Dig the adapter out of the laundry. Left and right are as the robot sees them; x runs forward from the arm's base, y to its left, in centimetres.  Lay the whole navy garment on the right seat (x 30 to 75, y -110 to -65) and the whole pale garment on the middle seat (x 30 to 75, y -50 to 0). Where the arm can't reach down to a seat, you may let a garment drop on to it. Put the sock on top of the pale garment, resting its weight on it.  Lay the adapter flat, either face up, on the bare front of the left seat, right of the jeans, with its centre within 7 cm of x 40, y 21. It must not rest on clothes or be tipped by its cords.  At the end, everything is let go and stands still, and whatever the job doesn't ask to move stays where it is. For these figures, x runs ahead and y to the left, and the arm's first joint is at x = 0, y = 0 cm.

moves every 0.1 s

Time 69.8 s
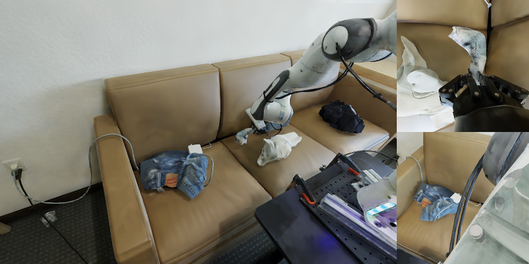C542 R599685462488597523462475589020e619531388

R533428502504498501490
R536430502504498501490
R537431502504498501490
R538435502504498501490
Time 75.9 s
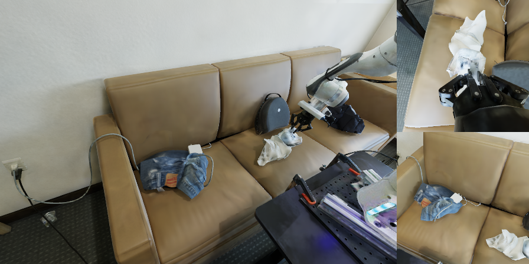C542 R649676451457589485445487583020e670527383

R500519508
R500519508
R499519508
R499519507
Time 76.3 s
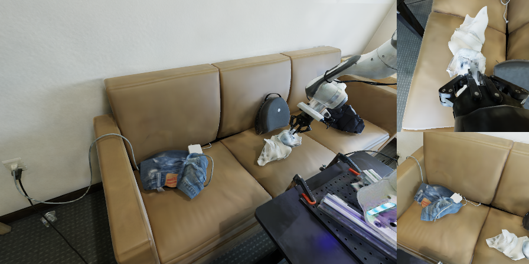C542 R649679451457589485445487583020e670529384

R499519507
R499519507
R499519507
R498521507
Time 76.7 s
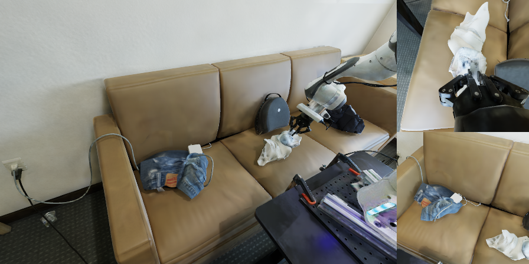C542 R650680452457589486445487583020e670531384

R500500500500500500490
R500500500
hold
hold
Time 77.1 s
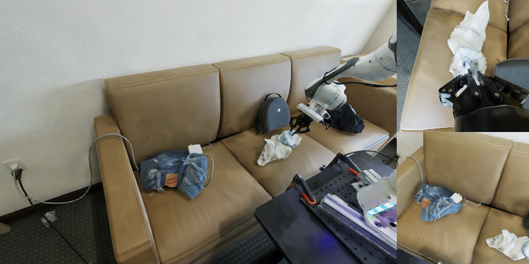C542 R650680452457589486445487583020e670531384

hold
hold
R499501499500500500529
R499501499500500500529
R499501499500500500528
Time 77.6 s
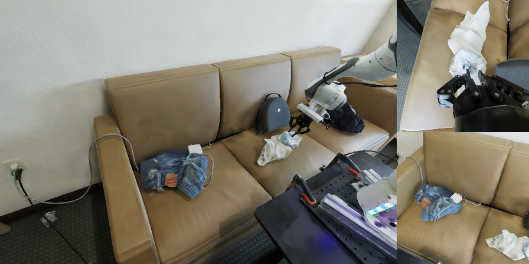C542 R650681452457589486445487583035e670531384

R500500500500500500519
R500500501500500500510
hold
hold
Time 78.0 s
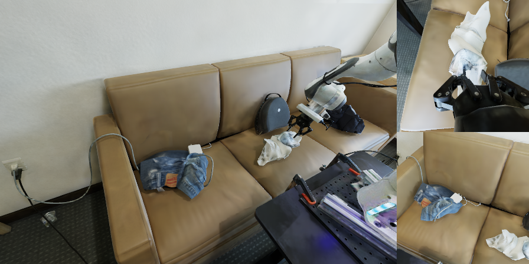C542 R650681452457589486445487583049e670531384

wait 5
R504491502
R509482503
R516466506
R523452505
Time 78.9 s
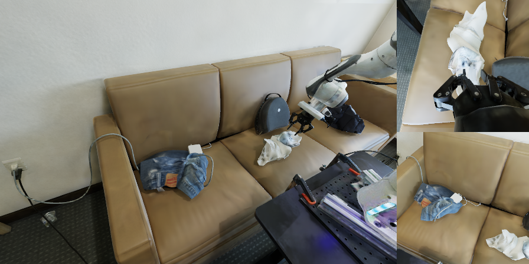C542 R652676455458590487445486582050e670528383

R516443499499498500500
R506439493499496500500
R484453485501492499505
R466468479502488498505
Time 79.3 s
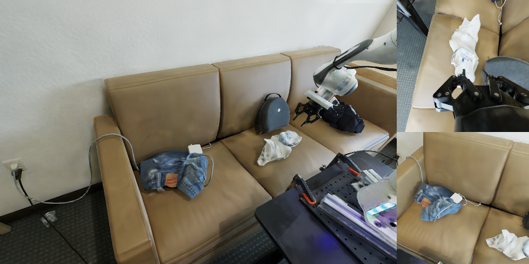C542 R654661456459591487442485580053e669517381

R455482476503486497500
R452492476504486496500
R453496477505486495500
R456496479505486495500
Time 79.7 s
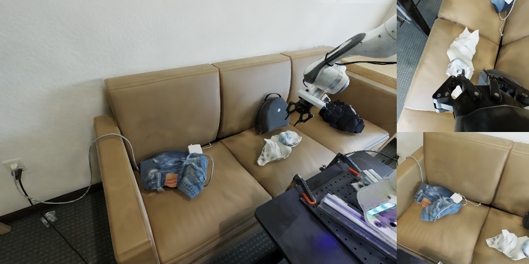C542 R639658452464592486432484571055e663510382

R457495480505486496507
R458494481505486496507
R458494482505487496500
R458494483506487495500
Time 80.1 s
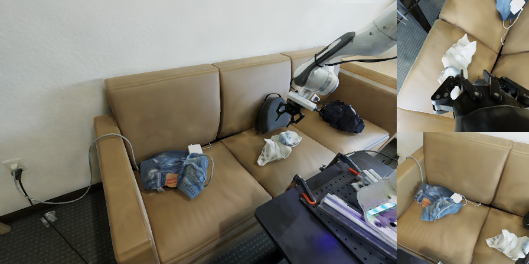C542 R625658448469594486423483561062e655506382

R457495483506487495500
R457495483505487495500
R457495483505487495506
R458495485505488495506
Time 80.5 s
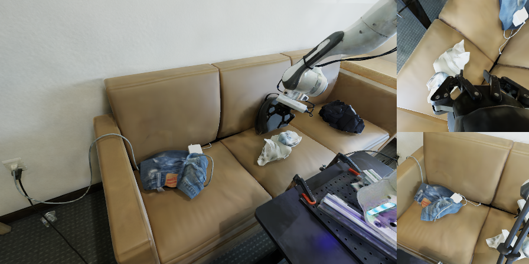C542 R610657444474596488415483549066e646503382

R460495485505488495500
R460495486505488495500
R461496486506489494500
R461496487506489494500
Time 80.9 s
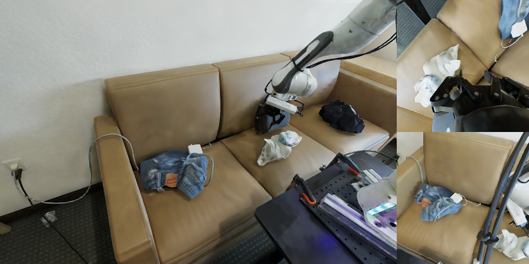C542 R596656440478597490409483537068e637501382

R460496486506489494506
R459496487505488494506
R460496487505489495500
R460496488506489495500
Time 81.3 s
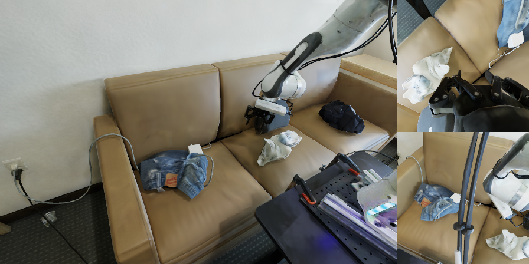C542 R581656436483598492404486525074e626500380

R460497489506489495500
R460497488506489495500
R459497488506489495507
R458497490506488495507
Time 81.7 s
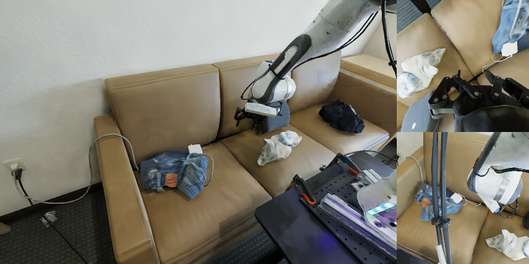C542 R568655432488599496401488512079e615499377

R458497491506488495500
R457498493506489495500
R456499494506489495500
R456500494506489495500
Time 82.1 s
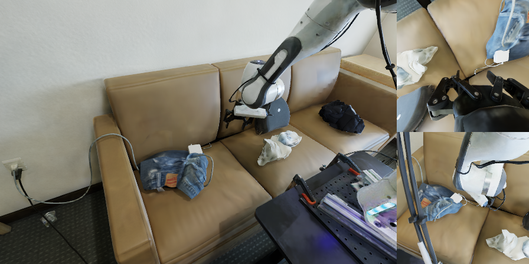C542 R554654428492600500400492499081e604499373

R456502494506488495507
R456506494506488494507
R456509494506488494500
R456515495505490494500
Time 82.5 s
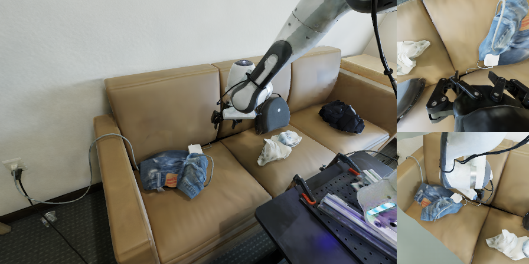C542 R540652425494600505401495486088e595500367

R456520495504492495500
R457524497503494495500
R458529499502496496500
R459533500501498497500
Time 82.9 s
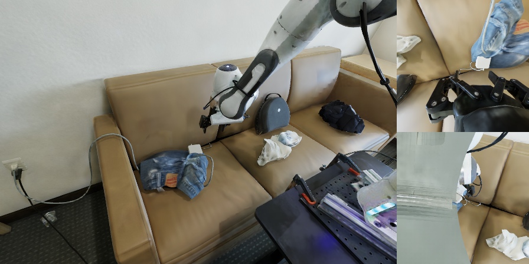C542 R526655421496600508402498479088e587506364

R461535502
R472531504
R476530505
R479528504
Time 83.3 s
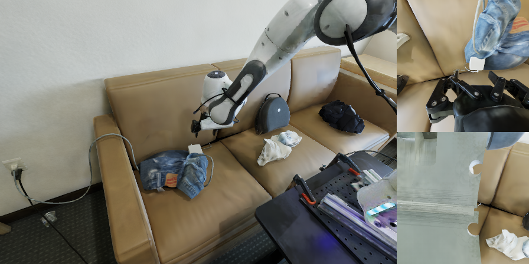C542 R517662420496600508402498478088e582514363

R480525504
R482524503
R485522503
R488520503
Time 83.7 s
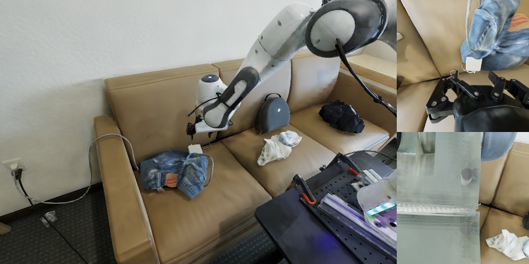C542 R512665420496600508402498478088e580520363

R490518503
R492516503
R493516502
R493516501
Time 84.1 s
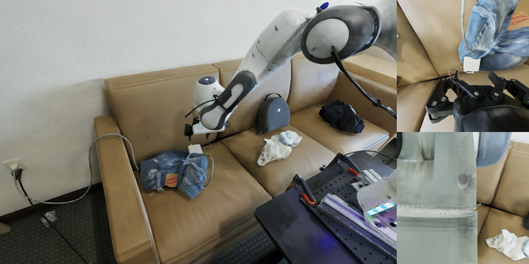C542 R510667420496600508402498478088e579523362

R494515501
R496514501
R498512502
R499511502
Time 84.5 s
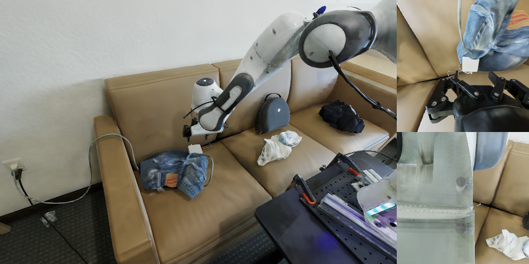C542 R508669420496600508402498478088e578525362

R500510502
R501510502
R500509502
R500506501
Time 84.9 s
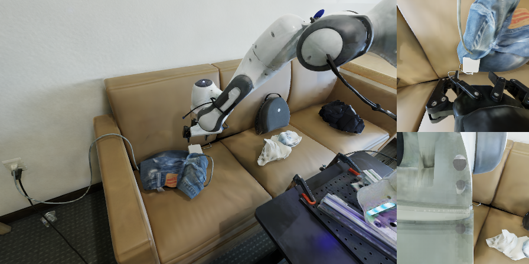C542 R508670421498600508402500479088e578527362

R500503501
hold
hold
R501498500
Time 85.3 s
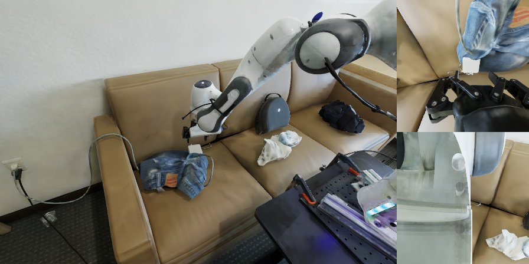C542 R508671421498600508402500480088e577528362

R501498500
hold
hold
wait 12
R502500499
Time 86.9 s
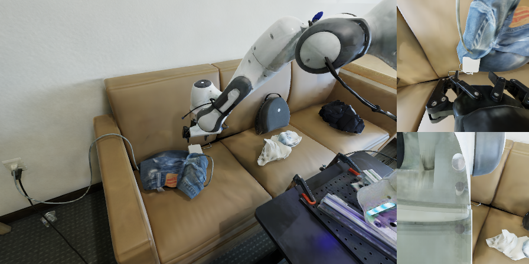C542 R508671421498600508402500479088e577528362

hold
hold
hold
hold
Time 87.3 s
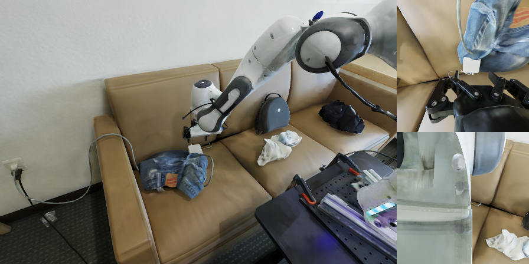C542 R508671421499600508402500479088e577528362

hold
R497515502
R495530503
R494533503
R491541505
R489542507
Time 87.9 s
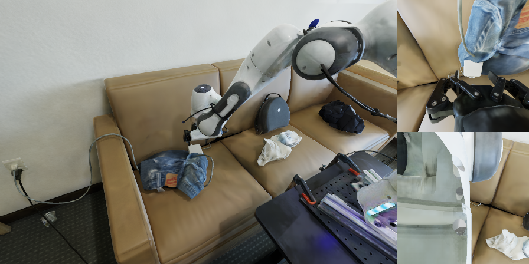C542 R509677420499600507402501479088e577533362

R488536508
R488533508
R488529508
R489524507
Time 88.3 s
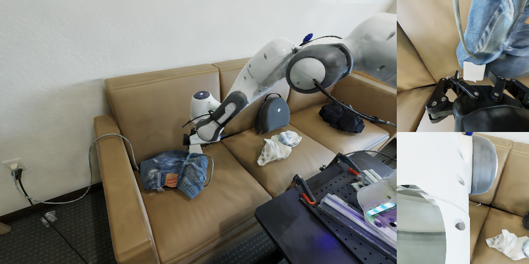C542 R509684421499600508402501480088e577541363

R490523506
R490521505
R491521504
R491520503
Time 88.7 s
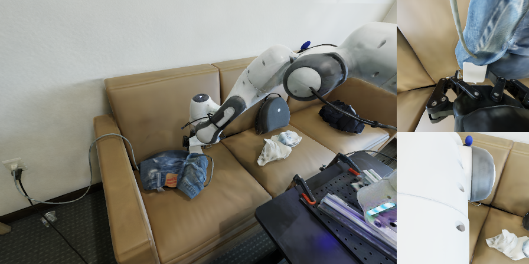C542 R508688422499600508402501480088e577545362

R492519503
R492517502
R492516502
R492515502
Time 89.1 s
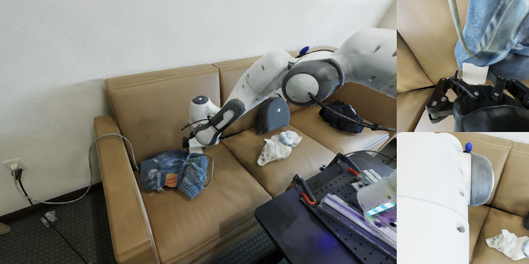C542 R508690422499600508402501480088e578548362

R493513501500499501460
R493511501500499501460
R493510500500499501460
R493509500500499501460
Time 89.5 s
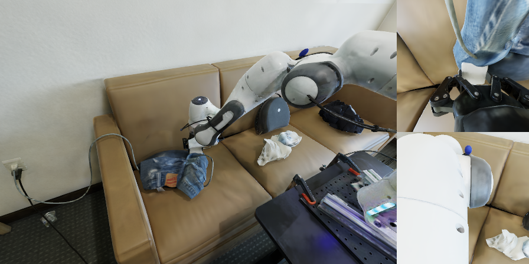C542 R507691423499600508402501480069e578550362

R496510500500499501460
R496510500500499501460
R496510500500499501460
R496510500
R496509500
R496509500
R496509500
R496509500
R496509500
R496509500
R496509500
R496509500
R496509500
R496509500
R496509500
R497499501
R497489502
R499470502
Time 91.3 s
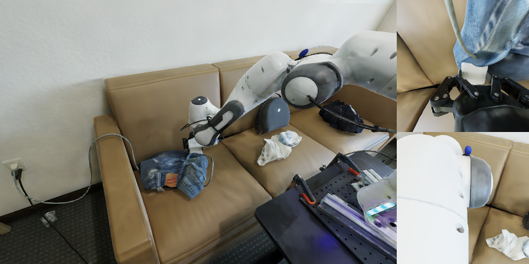C542 R507691423499600508402501480069e578550362

R501452503
R512442503500502501490
R523439501500506501490
R538452496499511501490
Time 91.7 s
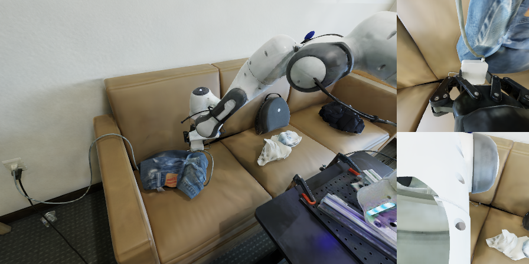C542 R509679425500600509402502482069e577537363

R548466491499515501490
R552476488499517502490
R550485480499519502490
R546488473500520502490
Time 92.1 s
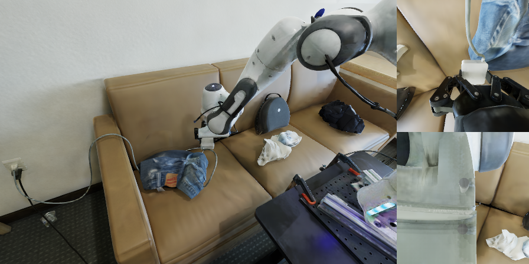C542 R524675422502600508400502498069e579525363

R541490468500520502490
R535491464501521502490
R530493461501521502490
R526495458501521502490
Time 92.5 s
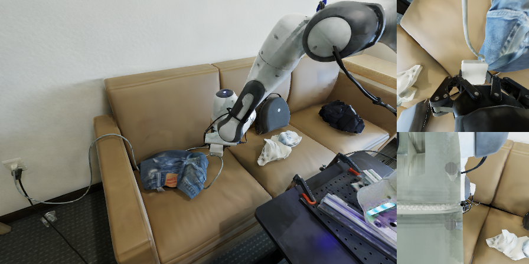C542 R535677412503600507402502518069e578519360

R523497457501520502490
R521498458502520502490
R520500459502521501490
R519501459502521501490
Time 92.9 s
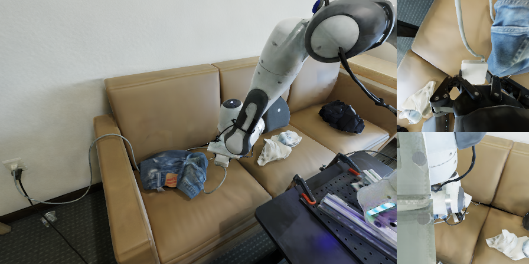C542 R542681398505600506407503538069e574517355

R516505460502518501490
R513508461502514502490
R511509467502511502490
R507517470502509502490
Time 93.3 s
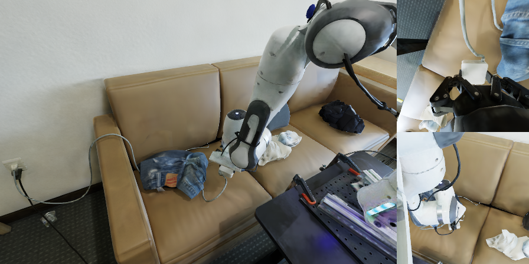C542 R547684386506600505413503550069e570518350

R502522473502507502490
R499525475502506502490
R497520482502504502490
R495520488502503502490
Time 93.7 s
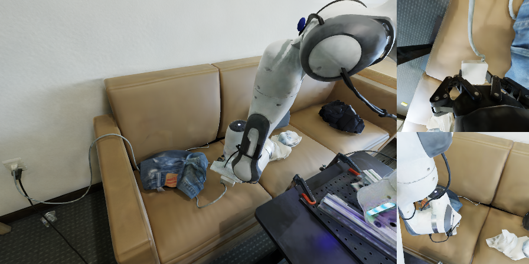C542 R548690379507600506415503553069e567522346

R494518493501503502490
R493516497501503502490
R494516499501502503490
R494515500501502503490
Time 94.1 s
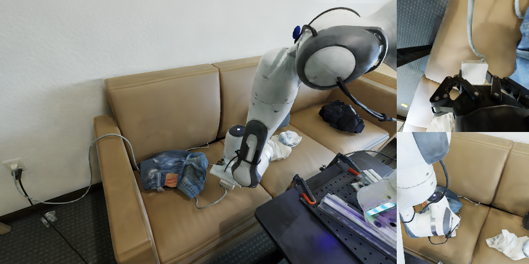C542 R548694377507600506416503554069e566526346

R494515500501502502490
R493514500501502502490
R493513500501502502490
R493512500501502502490
